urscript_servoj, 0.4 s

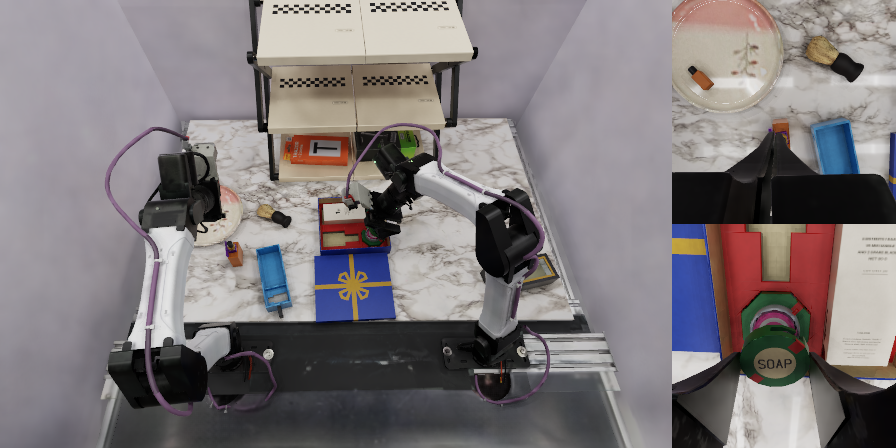R joints 30 112 87 -53 -24 -61, 319 -68 67, -6 45 -89, 100 8 -3, 52. L joints 5 63 64 -46 4 2, 289 325 215, 70 1 -71, 3 -100 1, 0. Camera -179 54 929, 51 -1 -86, -1 -100 0
servoj([0.5318, 1.9513, 1.5113, -0.9329, -0.4250, -1.0641]) # right
rq_move(95) # right
servoj([0.0897, 1.0937, 1.1243, -0.8114, 0.0662, 0.0284]) # left
rq_move(255) # left

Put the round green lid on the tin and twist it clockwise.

servoj([0.5463, 1.9740, 1.5071, -0.9059, -0.4217, -1.0462]) # right
rq_move(142) # right
